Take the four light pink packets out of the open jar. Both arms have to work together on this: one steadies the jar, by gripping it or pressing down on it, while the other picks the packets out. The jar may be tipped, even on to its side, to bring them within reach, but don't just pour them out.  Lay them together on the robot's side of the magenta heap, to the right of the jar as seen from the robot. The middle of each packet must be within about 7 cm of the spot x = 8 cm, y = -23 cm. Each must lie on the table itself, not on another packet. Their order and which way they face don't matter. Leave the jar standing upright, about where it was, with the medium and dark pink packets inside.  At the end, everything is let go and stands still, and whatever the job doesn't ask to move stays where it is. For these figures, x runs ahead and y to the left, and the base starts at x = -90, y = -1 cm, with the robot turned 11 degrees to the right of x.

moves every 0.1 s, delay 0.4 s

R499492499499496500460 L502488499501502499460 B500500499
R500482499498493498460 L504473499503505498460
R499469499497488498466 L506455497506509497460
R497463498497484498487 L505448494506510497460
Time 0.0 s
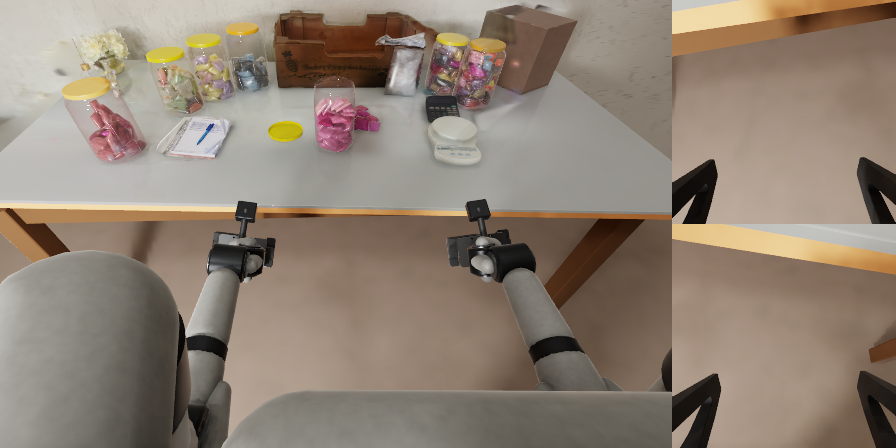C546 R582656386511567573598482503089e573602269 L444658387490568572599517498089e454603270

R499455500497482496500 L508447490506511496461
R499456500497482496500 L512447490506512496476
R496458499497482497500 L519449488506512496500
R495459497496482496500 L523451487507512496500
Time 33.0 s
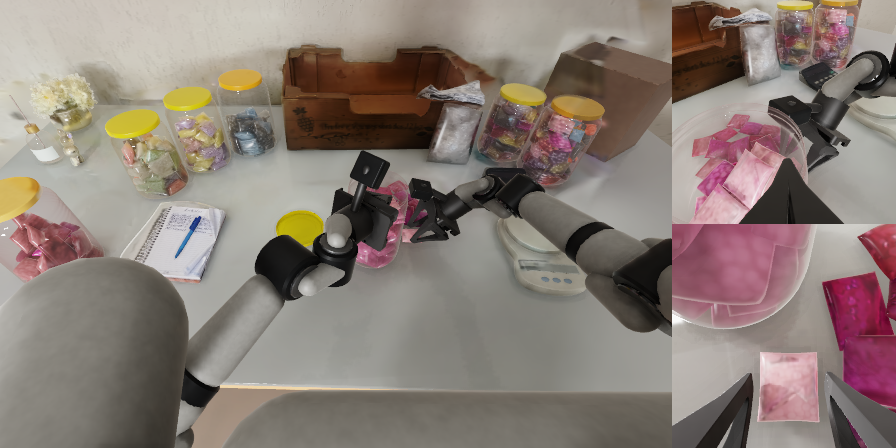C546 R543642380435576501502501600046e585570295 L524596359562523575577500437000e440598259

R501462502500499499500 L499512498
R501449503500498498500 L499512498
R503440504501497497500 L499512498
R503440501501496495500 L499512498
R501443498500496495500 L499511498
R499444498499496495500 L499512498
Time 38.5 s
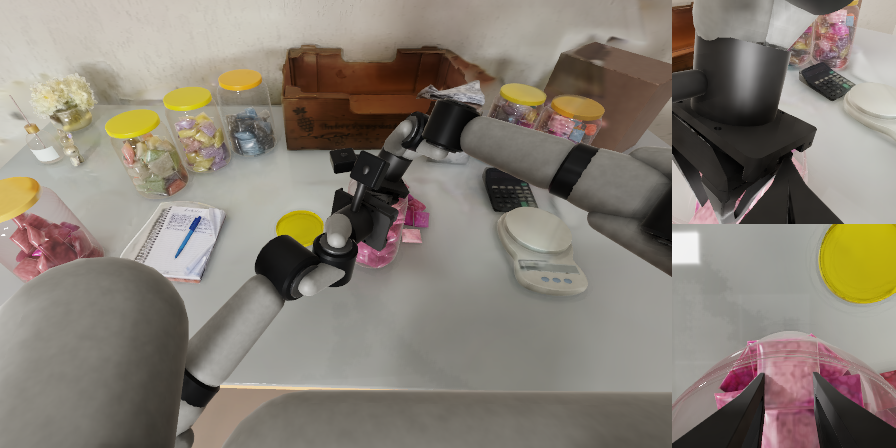C546 R512614369459591490480502598029e584551301 L524596359562523575577500437000e440598259

R511463502 L499511498
R511449505 L499512498
R509443506 L499512498
R508444505 L499512498
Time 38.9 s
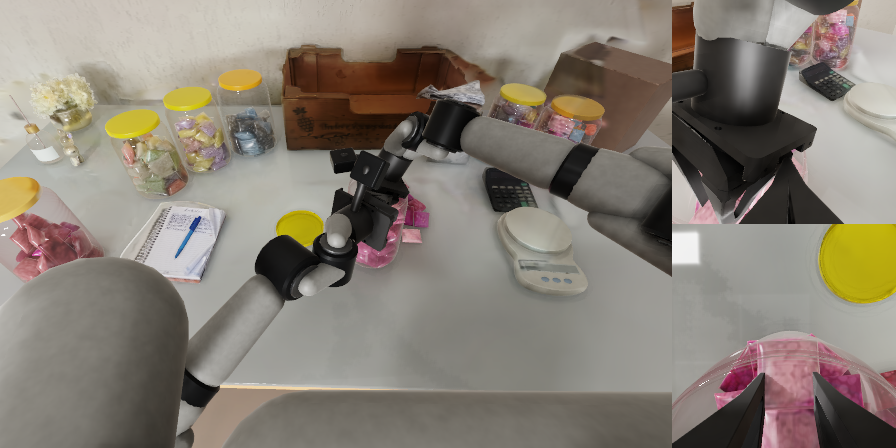C546 R512613368459591490480502598029e584550301 L524596359562523575577500437000e440598259

R505465502 L499512498
R502483502 L499512498
R501495499 L499512498
R501497498 L499512498
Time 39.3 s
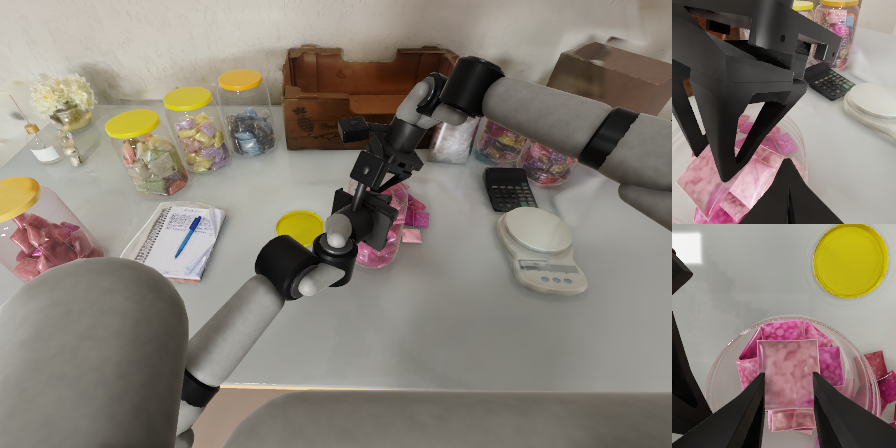C546 R516597369460591490480502598029e587543301 L524596359562523575577500437000e440598259

R501497498 L499512498
R501498498 L499512498
R500497499 L498512498
R500498500 L499512498
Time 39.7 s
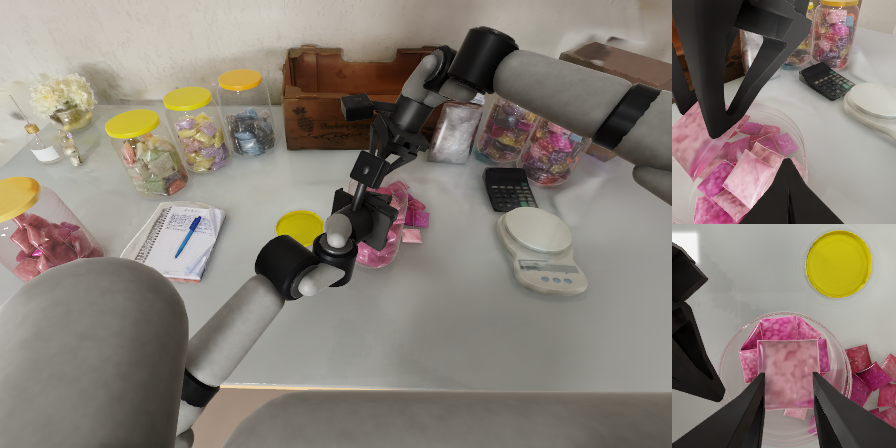C546 R516591371460591491480501598029e588539301 L524596359562523575577500437000e440598259

L499512498
L499511498
L499512497
R511499499500501501500 L499512498
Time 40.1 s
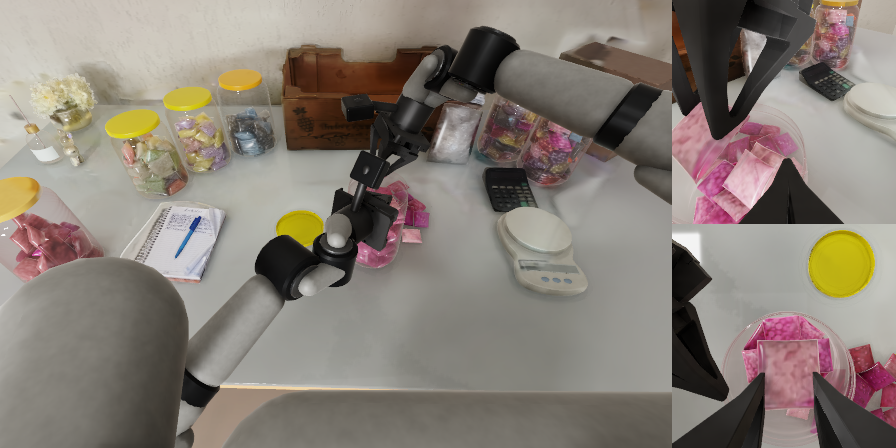C546 R517591370460591491480502598029e589539300 L524596359562523575577500437000e440598259

R523499498499502502500 L499512498
R535500499500504503500 L499512498
R538501498500504504500 L498512498
R536501497500503504500 L499511498
R536504498501504505500 L499512498
R536506498501504505500 L499512498
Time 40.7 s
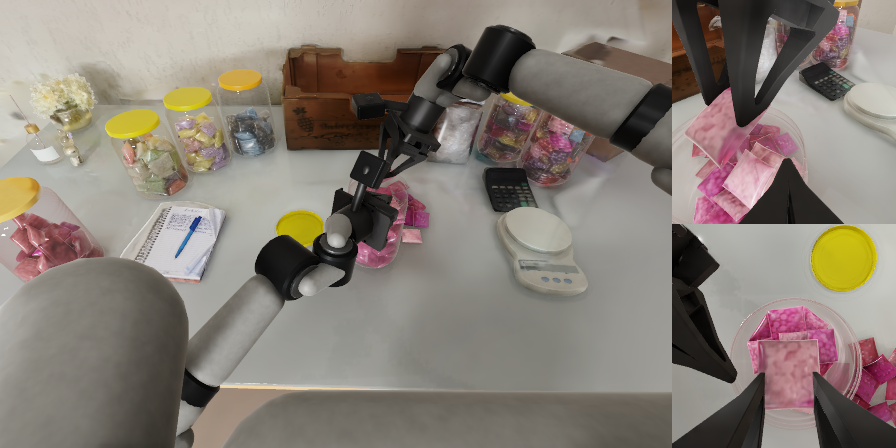C546 R522590369458590490483502598029e592539298 L524596359562523575577500437000e440598259

R537509498500504505500 L499512498
R532518499501505505500 L498512498
R526526500501506506500 L499512498
R521531497500505506500 L499512498
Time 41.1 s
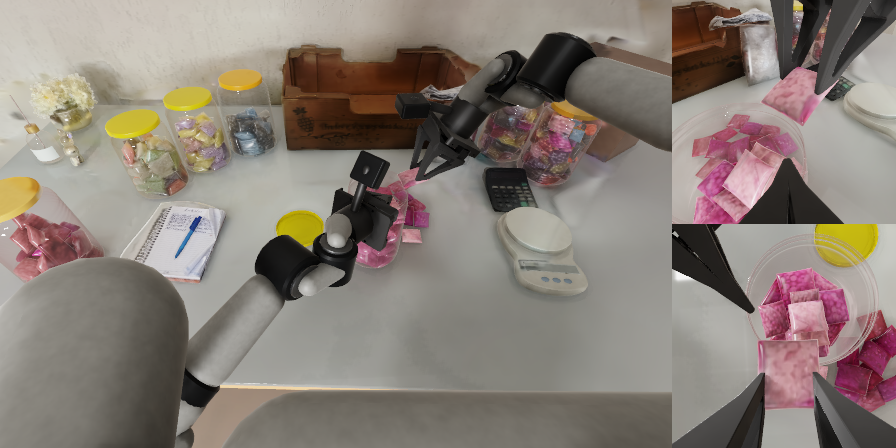C546 R536590367452587491487503599029e601539291 L524596359562523575577500437000e440598259

R511534499500504505500 L498512498
R504536502501504504500 L499512498
R499538502500504504500 L499512498
R494538502500503504500 L499512498
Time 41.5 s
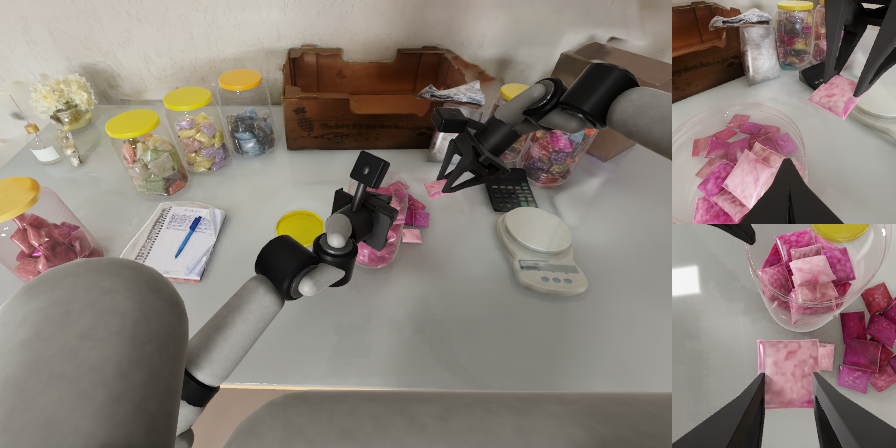C546 R547597366445583495493502600029e607542285 L524596359562523575577500437000e440598259

R491538503501503503500 L499512498
R489537503501502503500 L498512498
R490538502501502503500 L498512498
R493538502 L499512498
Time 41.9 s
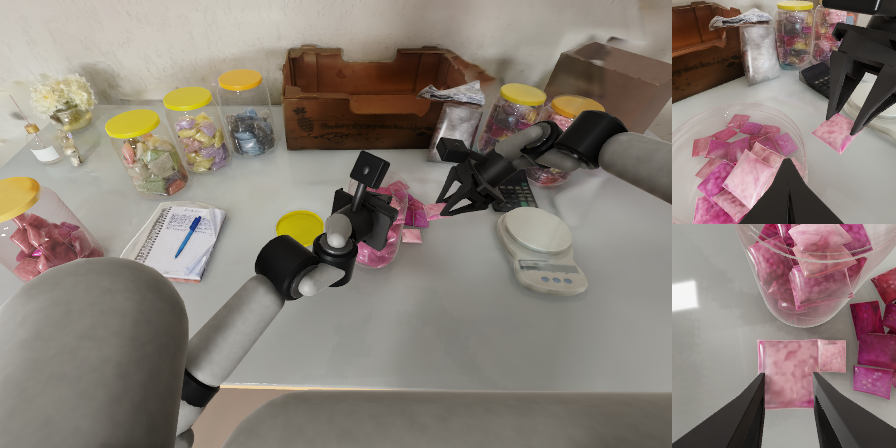C546 R549611365440580497498502600029e608549283 L524596359562523575577500437000e440598259

R494533502500501502500 L499512497
R495519502 L498512498
R496514503 L498512498
R499515504 L499512498
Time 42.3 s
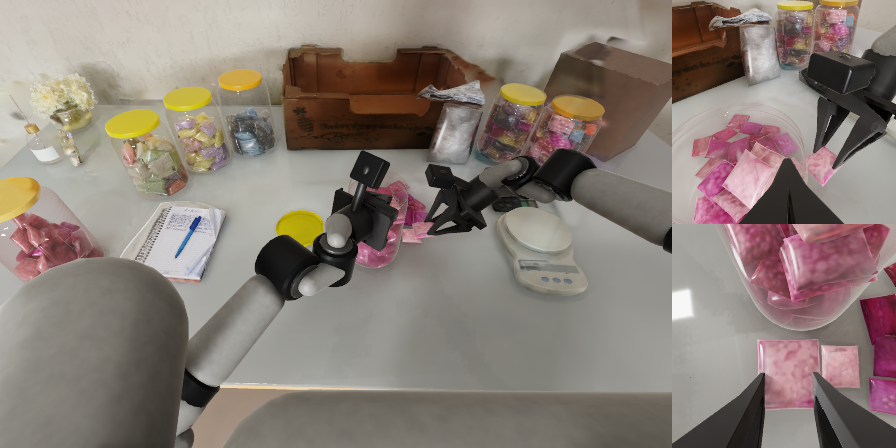C546 R546625366437578499501502600029e604557284 L524596359562523575577500437000e440598259

R500516503 L499512497
R499515501 L499512498
R499511502 L499512498
R499506503 L499511498
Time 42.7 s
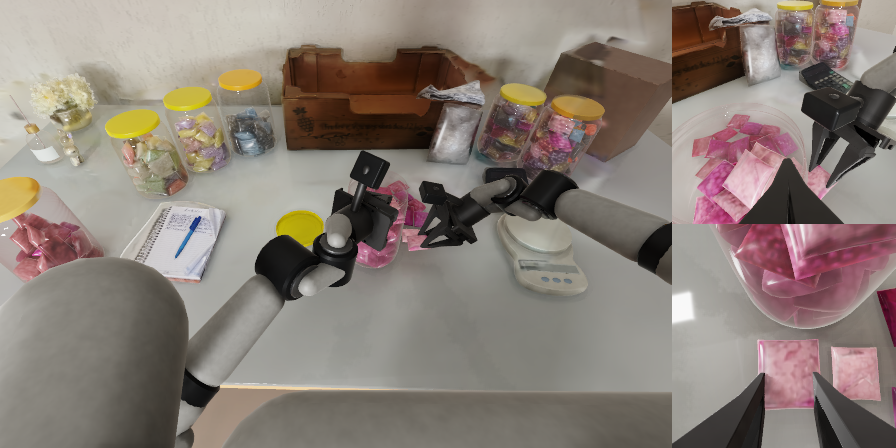C546 R545633366436577498501503600030e602563285 L524596359562523575577500437000e440598259

R499506503 L499511498
R500507503 L499512498
R500509502 L499512498
R500508502 L498512498
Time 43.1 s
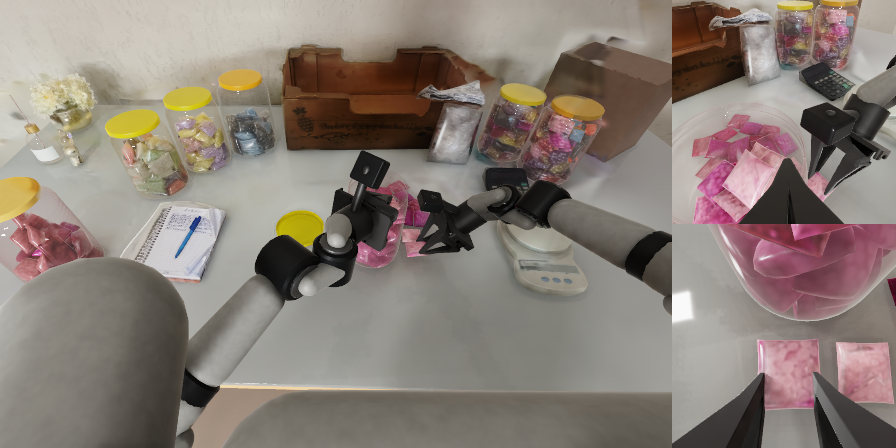C546 R545638366436577498501503600030e600565285 L524596359562523575577500437000e440598259

R499506502502501500518 L498512498
R499504503502501500518 L499511498
R500503502501500500511 L499512497
R499502502 L498512498
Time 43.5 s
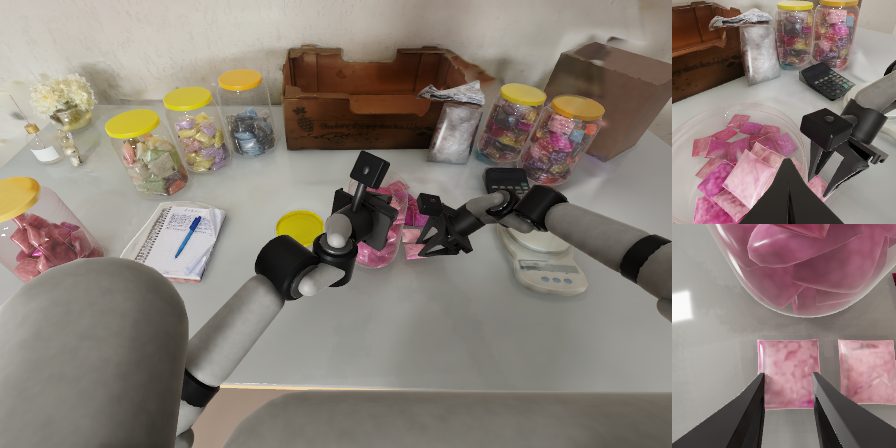C546 R545641366436577498501503600030e599566286 L524596359562523575577500437000e440598259

L499512498
L499512498
L499512498
L499512498
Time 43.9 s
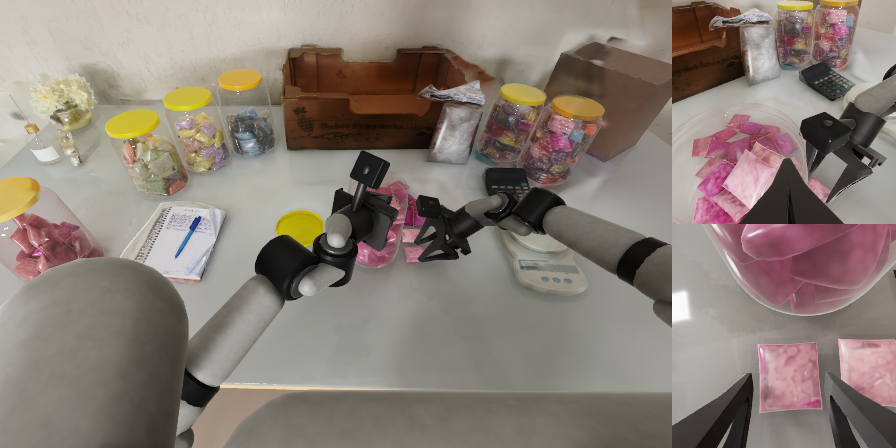C546 R544642366436577500502502600046e598567286 L524596359562523575577500437000e440598259

L499512498
L499512498
L498512498
R500489500 L498512498
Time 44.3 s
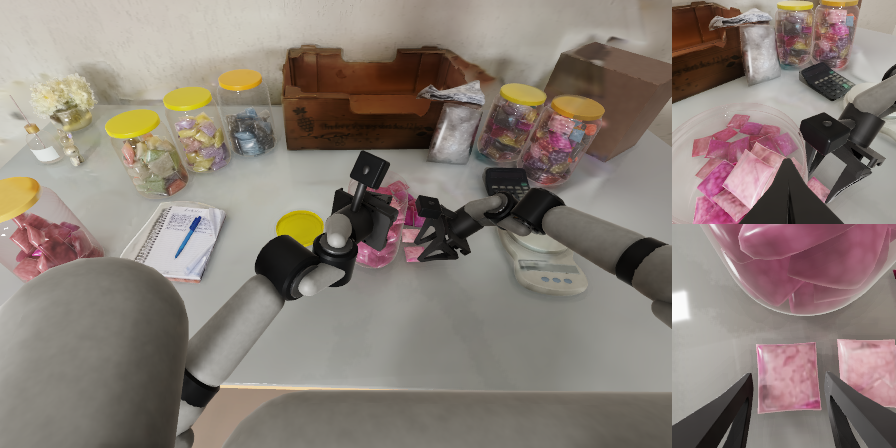C546 R544642367436577500502502600046e598567286 L524596359562523575577500437000e440598259

R500478501 L499511498
R501460501501500497500 L499512497
R501447502501498494500 L499512498
R501440502502497491500 L498512498
R503440502502497489500 L499512498
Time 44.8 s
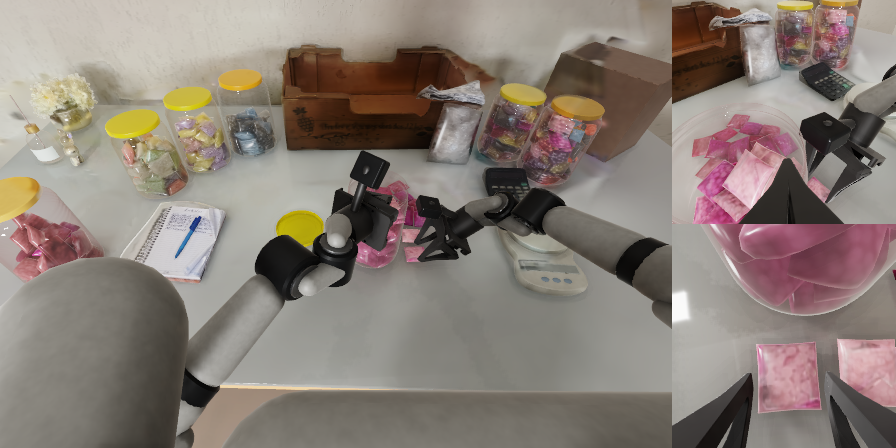C546 R545641366436577500502502600046e599566286 L524596359562523575577500437000e440598259

R500442499501496488500 L499512498
R498441500501496487500 L498512498
R490445501502495485495 L499512498
R483450502503494483495 L499512498
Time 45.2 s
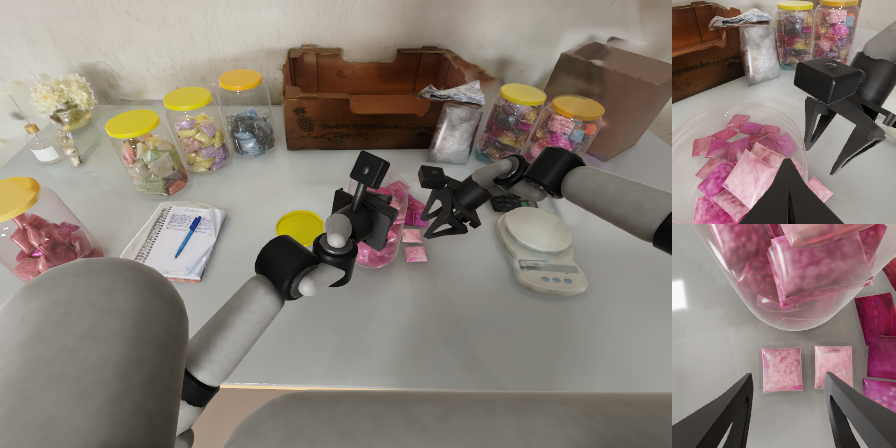C546 R545622368443582501500500600046e604555286 L524596359562523575577500437000e440598259

R472463502502493482500 L499512498
R464471503502492482500 L499512498
R459483503502493483500 L498512498
R462491504502495484500 L499512498
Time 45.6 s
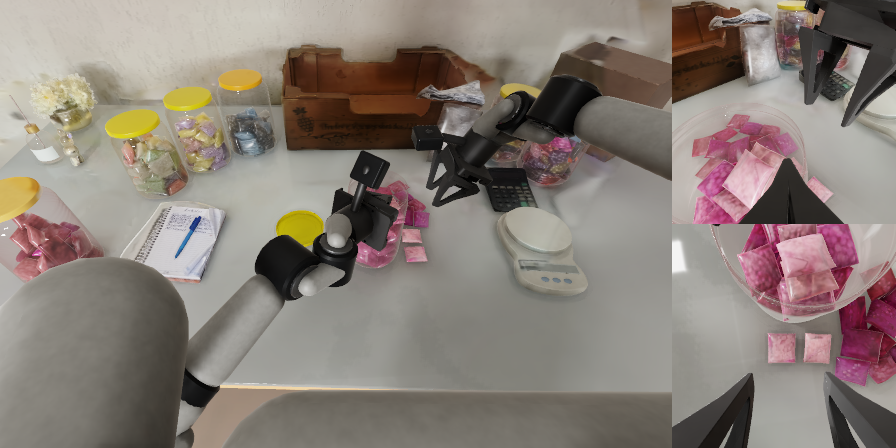C546 R544601368460592499495499600043e603541289 L524596359562523575577500437000e440598259

R473496502501496489500 L499512498
R479504501501497493500 L498512498
R487512503501499493500 L498512498
R488516501500499493500e477495509 L498512498
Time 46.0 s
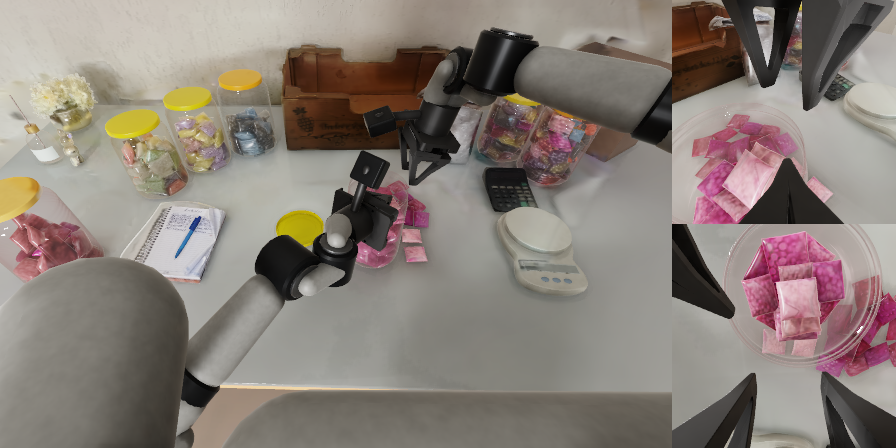C546 R531592370484599499485498599041e592533297 L524596359562523575577500437000e440598259

R486512499499499494500e479493507 L499512497
R490502502501499497500 L499512497
R495502502 L498511498
R500506501 L498512498
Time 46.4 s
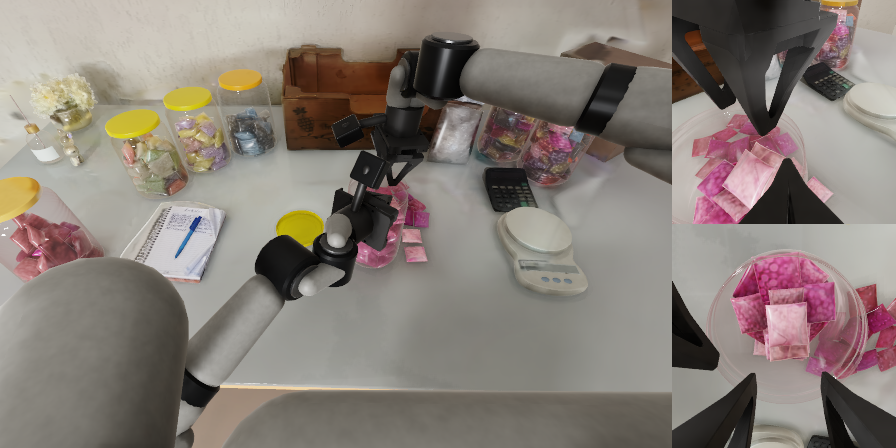C546 R523595370495600500480499598041e582532303 L524596359562523575577500437000e440598259

R502508501 L499512498
R502511500e496498501 L499512497
R501510499e495497501 L498512498
R500507499 L498511498
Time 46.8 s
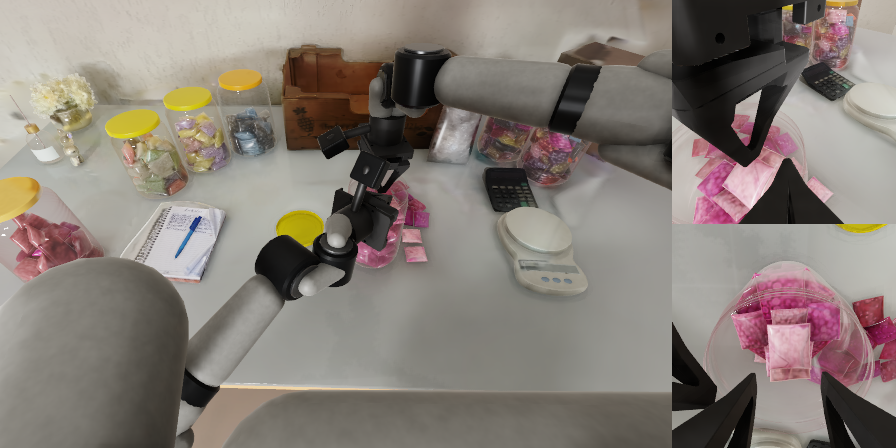C546 R519598370498600499479500598041e577531304 L524596359562523575577500437000e440598259

R498503501 L498512498
R500502501 L499512497
L499511497
L498511498
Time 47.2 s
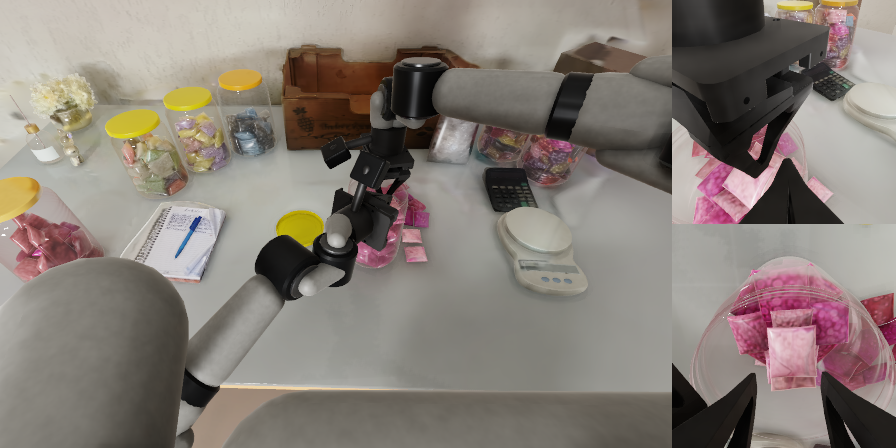C546 R520602370499600499480501598041e577531305 L524596359562523575577500437000e440598259

L498512498
L499512498
L499512497
L498512498
L498512498
R501506500500499498500 L499512498
R501511500501497497500 L499512497
R501516500502496496500 L498511498
R500520499502496496500 L498512498
R500521499501498498500 L498512498
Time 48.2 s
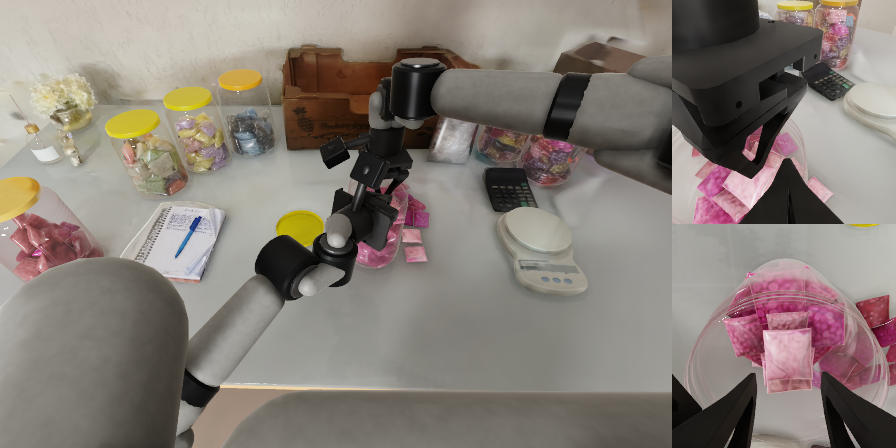C546 R520603371499600499479500598041e576532305 L524596359562523575577500437000e440598259

R499519499 L499512497
R499512500 L499512497
R500508499 L498512498
R499504500500499500495 L498512498
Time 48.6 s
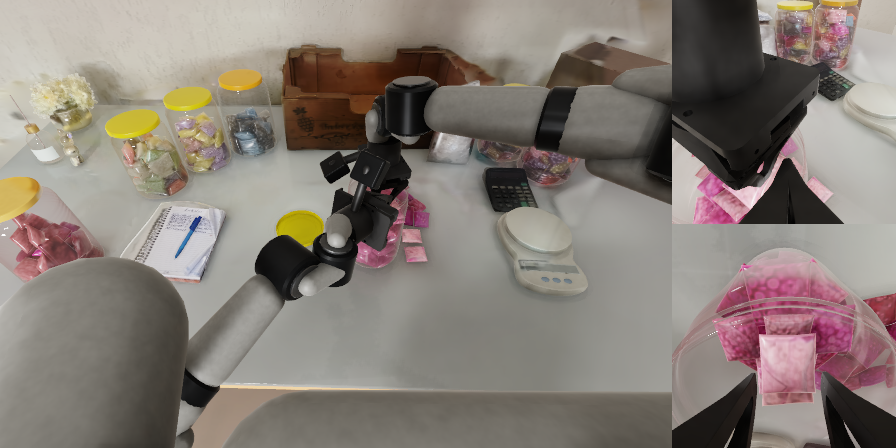C546 R521609371504600502475499597041e575533305 L524596359562523575577500437000e440598259

R499502500500499500495 L498512498
R499501500500500500495 L499512497
R498501499500500500495 L499512497
R499501499500500500495 L498512498
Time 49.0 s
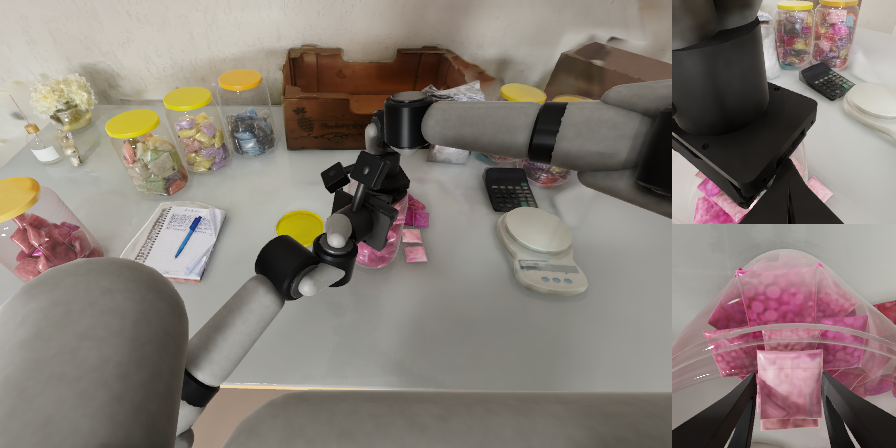C546 R521613371504600502475499597040e575536305 L524596359562523575577500437000e440598259

R499501499500500500495 L498512498
R499501499500500500495 L499512498
R499500499500500500495 L499512497
R499500499500500500495 L498512498
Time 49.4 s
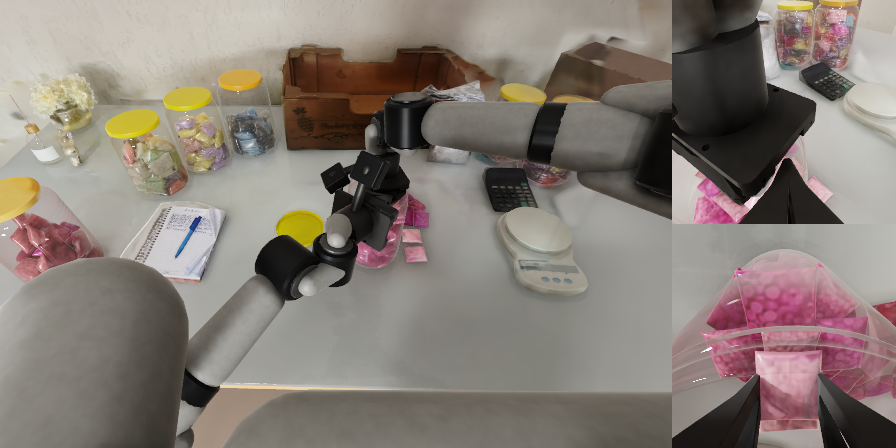C546 R521614371504600502475499597033e574536305 L524596359562523575577500437000e440598259

R499500500500500500495 L498512498
R500500500500500500495 L499512498
R499489499500500500508 L499512497
R499478499 L498512498
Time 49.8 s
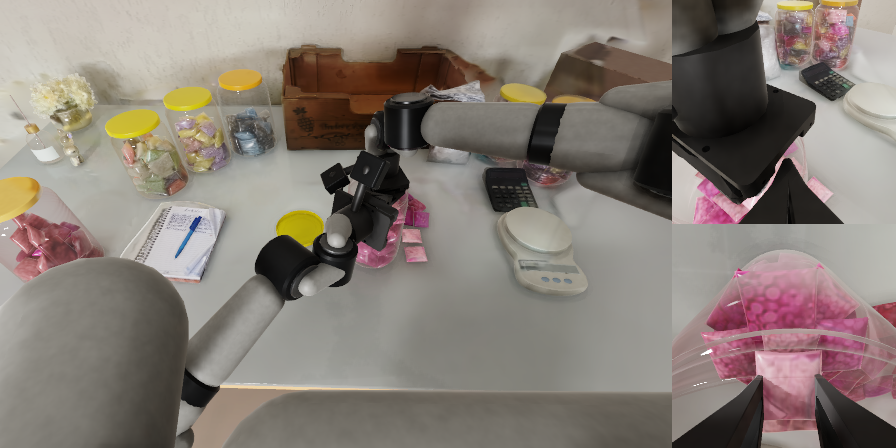C546 R521614371504600502475499597030e574536305 L524596359562523575577500437000e440598259

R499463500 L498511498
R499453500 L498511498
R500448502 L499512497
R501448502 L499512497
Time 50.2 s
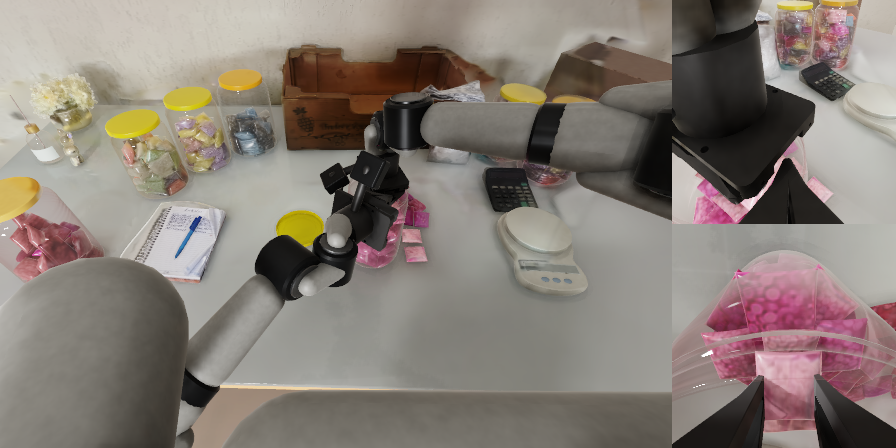C546 R521613371504600502475499597029e575535305 L524596359562523575577500437000e440598259

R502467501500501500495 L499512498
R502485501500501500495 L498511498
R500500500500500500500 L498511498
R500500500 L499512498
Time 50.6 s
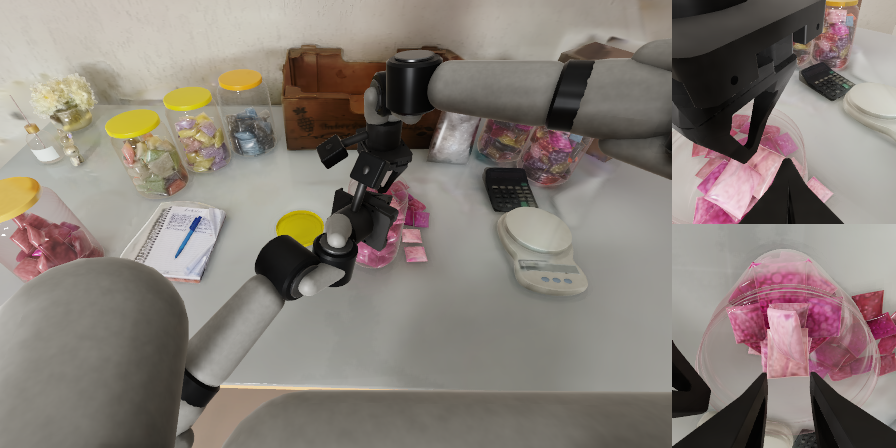C546 R520597371504600503474499597027e575528304 L524596359562523575577500437000e440598259

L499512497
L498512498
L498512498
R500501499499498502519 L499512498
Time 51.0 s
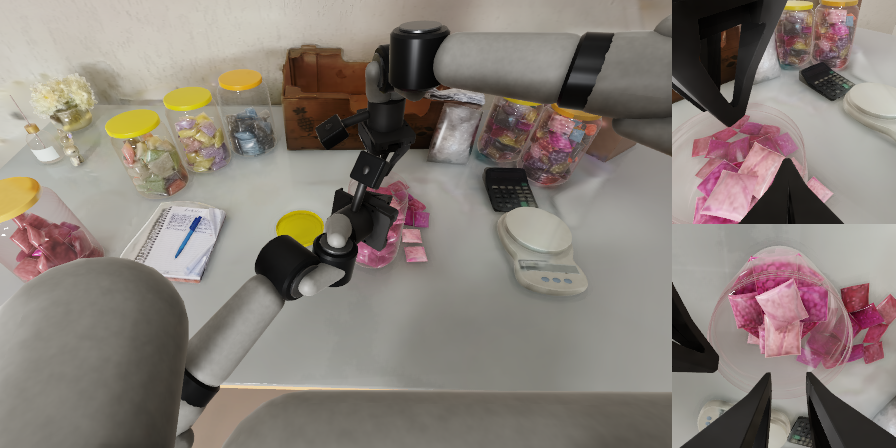C546 R520591371504600504474498597022e576524304 L524596359562523575577500437000e440598259

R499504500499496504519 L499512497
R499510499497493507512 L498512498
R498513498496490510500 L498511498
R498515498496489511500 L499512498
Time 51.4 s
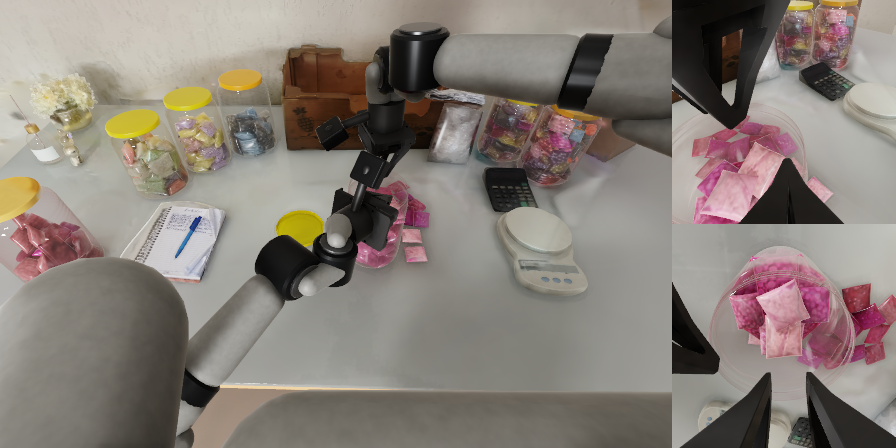C546 R520592371504600503474498597026e576525304 L524596359562523575577500437000e440598259

R499515498496490511500 L499512497
R500510499497494508500e506506498 L499512498
R501507501498496506500e503503499 L498511498
R502506502499495505500 L498512498
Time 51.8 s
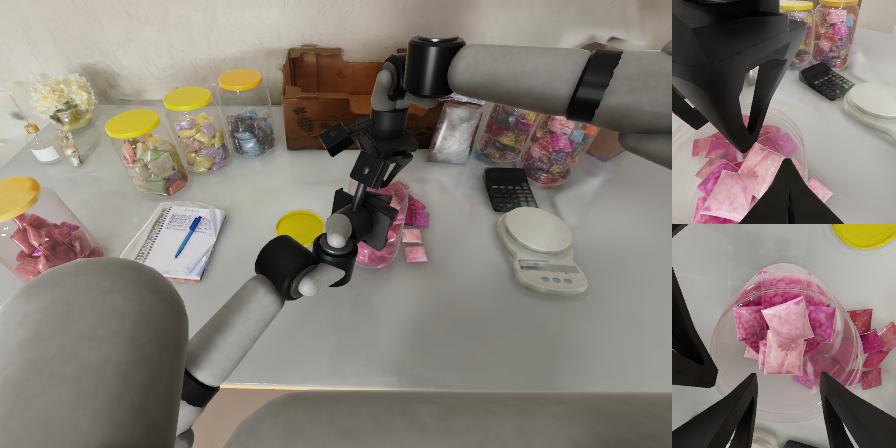C546 R518596370494600499463499593040e579528303 L524596359562523575577500437000e440598259

R501506501499495505500 L498512498
R502508501498496505500 L499512497
R502507501498496506500 L499512497
R501507501498496506500 L498512498
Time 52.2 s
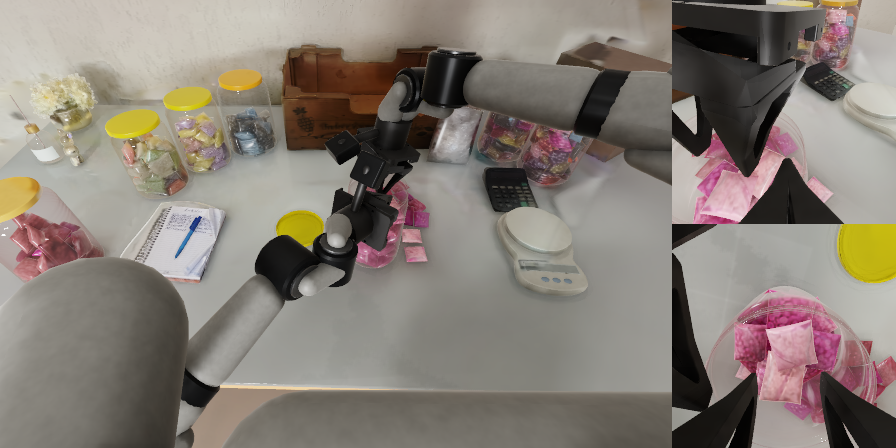C546 R517600369484598494453498588040e582532303 L524596359562523575577500437000e440598259

R501504501499498504500 L499512498
R502501502 L498512498
R500498502 L498512498
R501498502 L499512498
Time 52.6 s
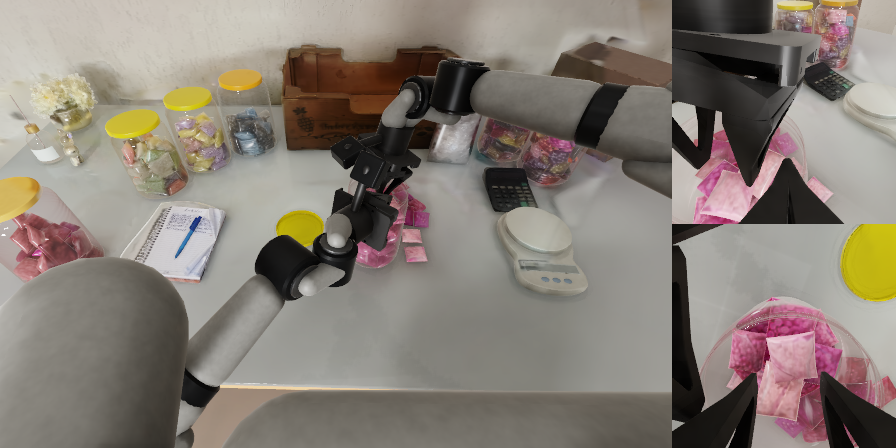C546 R516603369478597490446497584040e583535303 L524596359562523575577500437000e440598259

R501498502 L499512497
R501498502 L498512498
R501498502 L498512498
L499512498
L499512497
L498511498
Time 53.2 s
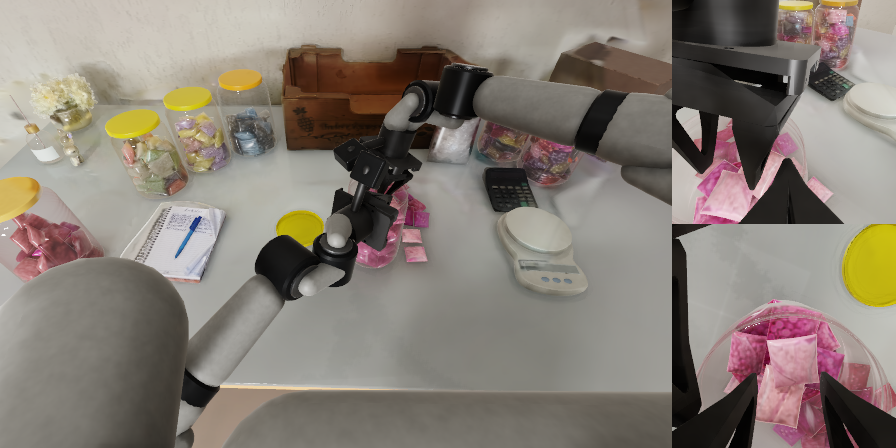C546 R517604369476596489446496584040e583536302 L524596359562523575577500437000e440598259

L498512498
L498512498
L499512497
R499505501501498499500 L499512497
R499511501502497498500 L498512498
R498519501503497497500 L498511498
R495523499503496497500 L498512498
R495523497502497498500 L499512497
R495520497 L499512497
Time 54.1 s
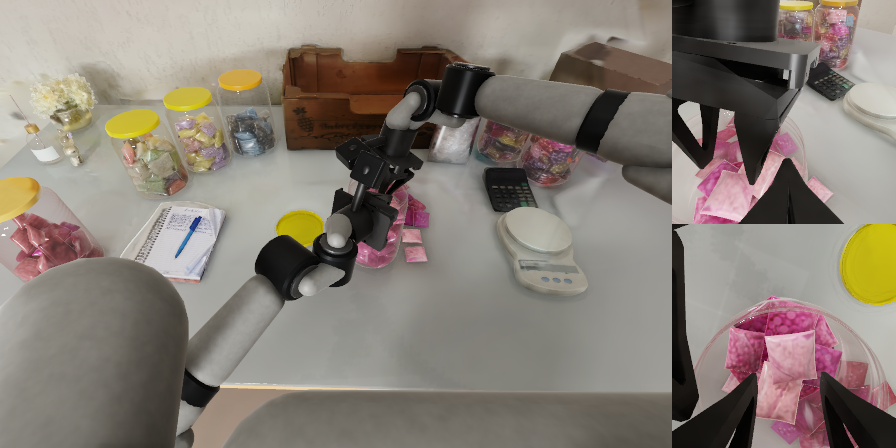C546 R517604370476596490445495583040e583537302 L524596359562523575577500437000e440598259

R496514498 L498512498
R497510497 L499512498
R499510497499499499495 L499512497497500501500
R500509496499499499495 L499512497
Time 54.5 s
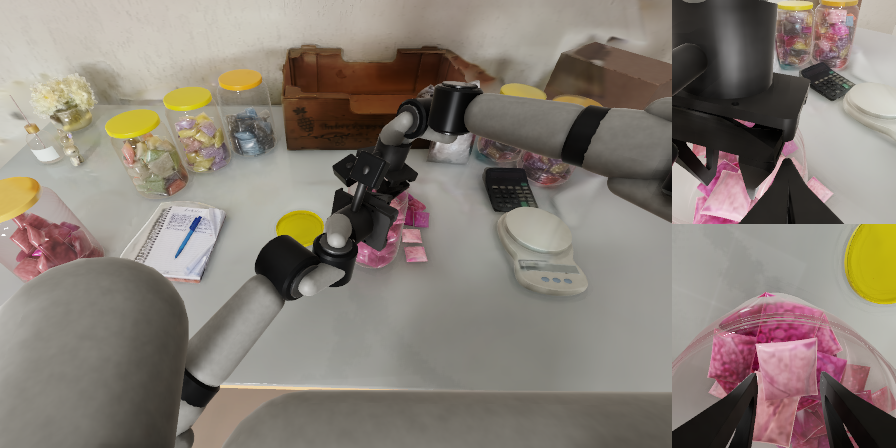C546 R516611370478597493443493582040e582539303 L524596359562523575577500437000e440598259

R500509496499500499495 L499512497
R501506497499500499495 L499512497497500501500
R500506496499500499495 L499511497
R501505497499500499495 L499511497
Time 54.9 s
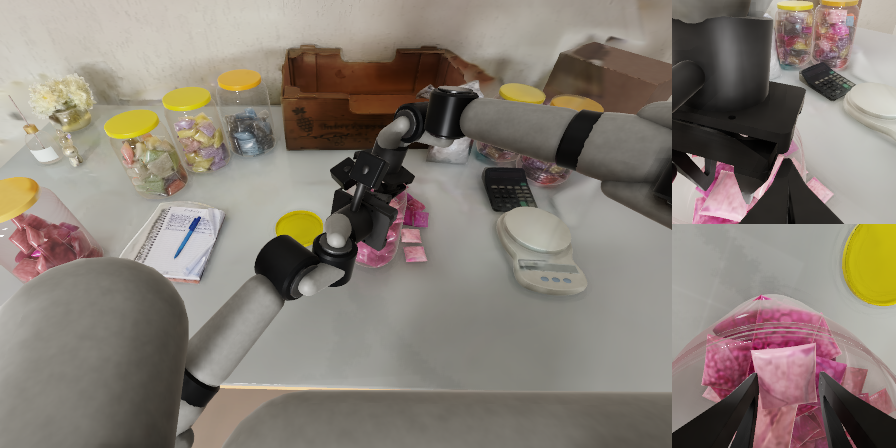C546 R515612371478597494442492581037e581540303 L523596359561523575577501437000e440598259

R500504497499499499495 L499512497497500501500
R500503498499500499495 L499511497
R500502499500500499495 L499511497
R500501499500500500495 L499511497
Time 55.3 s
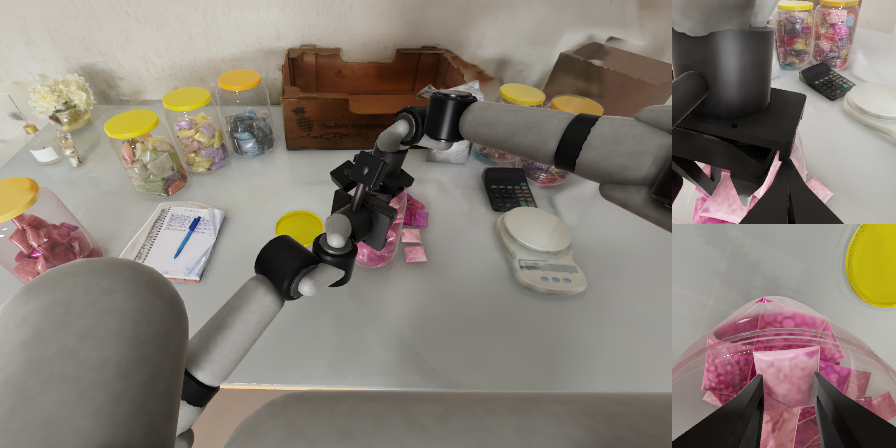C546 R515613370478597493442492581031e581541303 L523596359561523575577501437000e440598259

R501501499500500500495 L499512497
R502489499500500500508 L499511497
R504478500 L499511497
R508462503 L499511497
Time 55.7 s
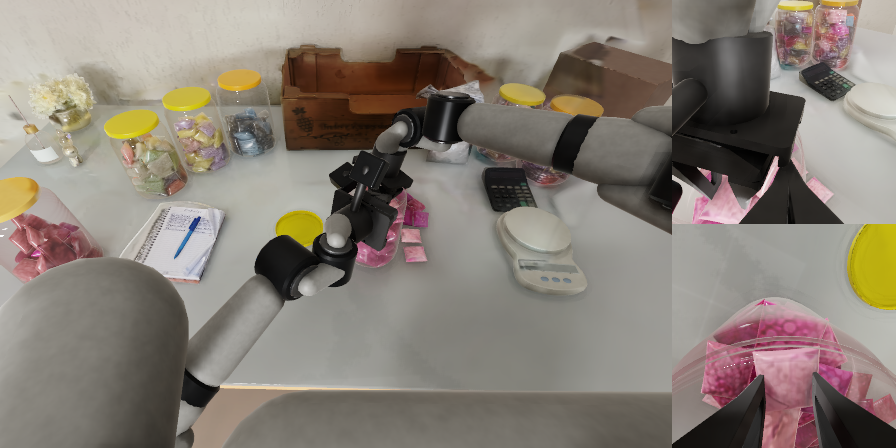C546 R515614370479597493441493581029e581541304 L523596359561523575577501437000e440598259

R507448506 L499511497
R504441507 L499511497
R503442506 L499511497
R500463503 L499511497
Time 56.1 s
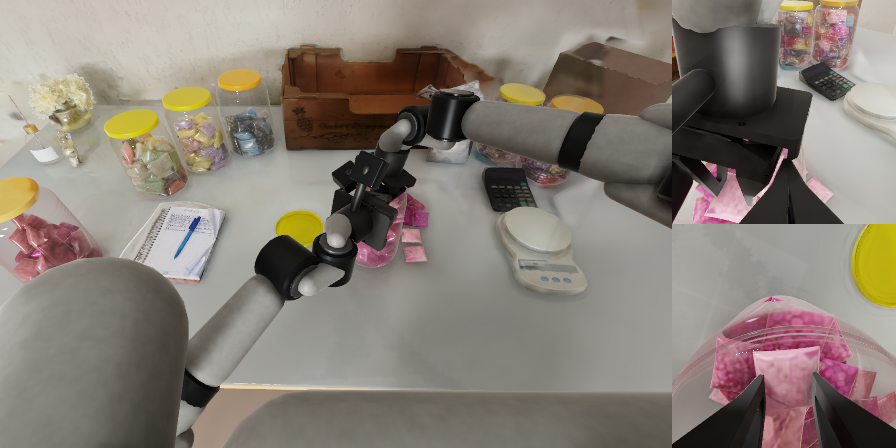C546 R517612369479597492442494581029e582539303 L523596359562523575577501437000e440598259

R499481503 L499511497
R498493501 L499511497
R499494500 L499511497
R499494500 L499512497497500501500
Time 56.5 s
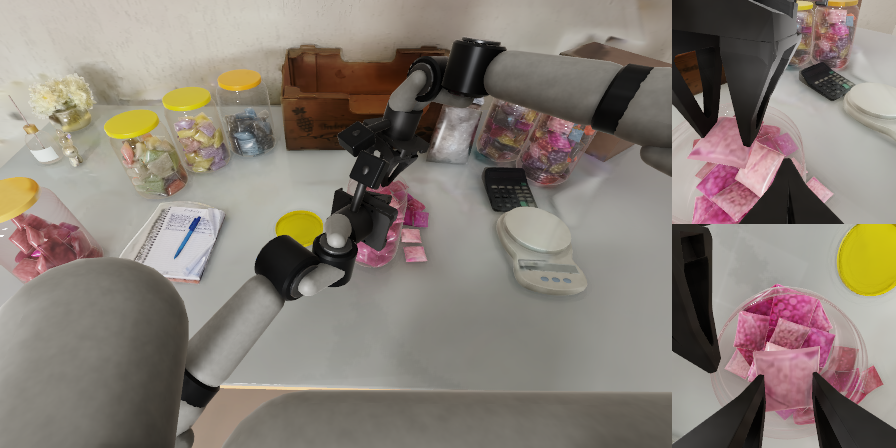C546 R519594370479598493442494581029e584531302 L523596359562523575577500437000e440598259

R499495501 L499511497
R499497501 L499511497
R499497501 L499511497
R499497501 L499511497
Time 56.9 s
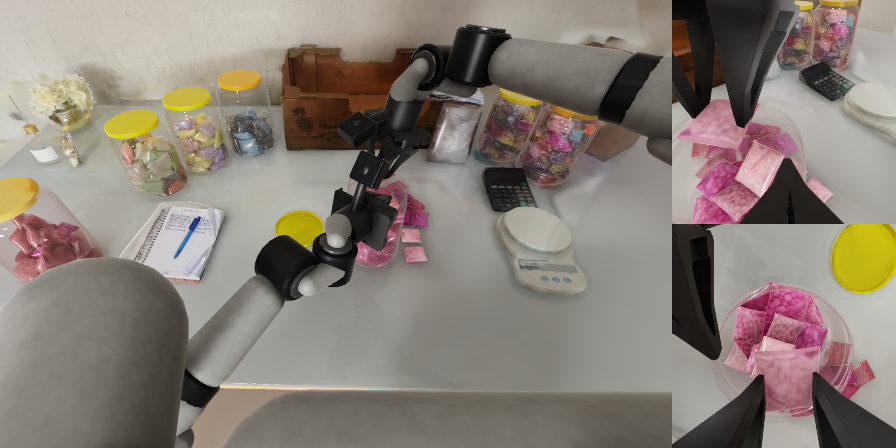C546 R519592371479598493442493581029e584530301 L523596359562523575577500437000e440598259

R499497501 L499511497
R499498501 L499511497
L499511497
L499511497
L499511497
R510500503499504501500 L499511497
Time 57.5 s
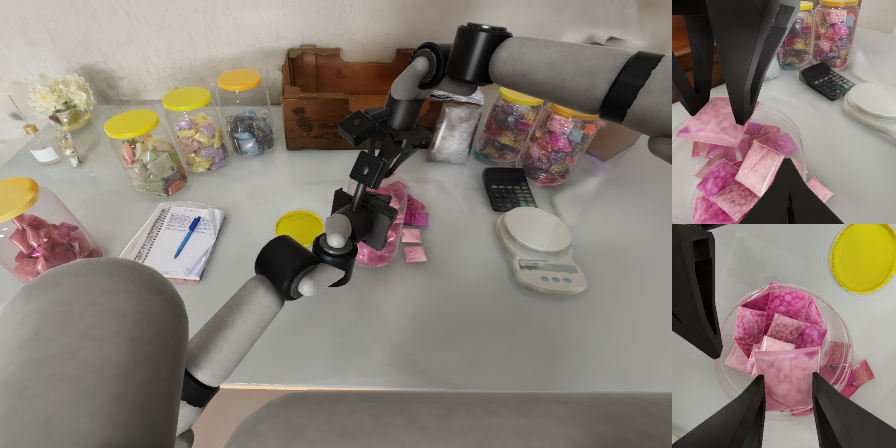C546 R519591371479598493442493581029e585529301 L523596359562523575577500437000e440598259

R519500505498508502500 L499511497
R532502508498513502500 L499511497
R538505510498515503500 L499511497
R531506507498511503500 L499511497
R529510508498512503500 L499511497
R530514509497514503500 L499511497
